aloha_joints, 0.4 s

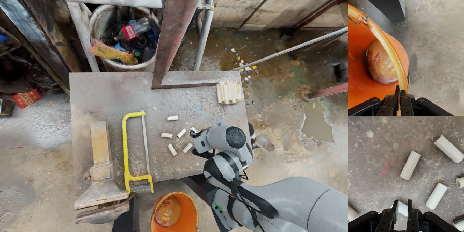R joints 17 -1 -10 -159 -2 159 -131, 384 -255 67, 0 0 -100, 64 77 0, 19. L joints -13 -37 -124 -157 -82 151 34, -132 16 -31, 5 2 -100, -100 8 -5, 5. Camera 493 33 876, 4 -26 -97, -36 -91 22
[-0.228, -0.643, -2.165, -2.738, -1.428, 2.628, 0.590, 0.06, 0.293, -0.011, -0.167, -2.774, -0.035, 2.768, -2.293, 0.21]

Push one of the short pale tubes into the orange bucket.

[0.060, -0.914, -2.357, -2.607, -1.721, 2.631, 1.004, 0.00, 0.316, 0.101, -0.122, -2.734, 0.019, 2.836, -2.567, 0.21]
